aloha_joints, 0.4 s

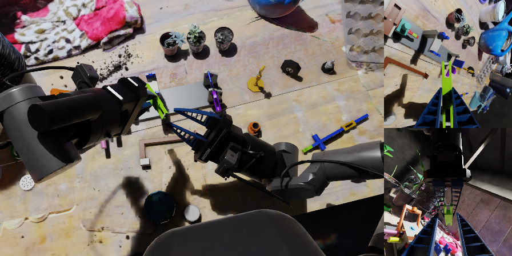R joints -55 -63 98 -108 110 65 29, 371 -20 218, 49 79 37, 48 -60 64, 30. L joints -79 68 -54 -121 81 58 -23, 416 22 226, 40 -50 -77, 47 -60 64, 16. Camera 144 -7 841, 30 -6 -95, -21 -98 0
[-1.372, 1.181, -0.934, -2.104, 1.413, 1.015, -0.408, 0.16, -0.964, -1.095, 1.706, -1.891, 1.923, 1.129, 0.501, 0.30]

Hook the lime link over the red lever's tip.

[-1.372, 1.181, -0.934, -2.103, 1.413, 1.015, -0.407, 0.00, -0.989, -1.057, 1.680, -1.880, 1.889, 1.099, 0.487, 0.31]
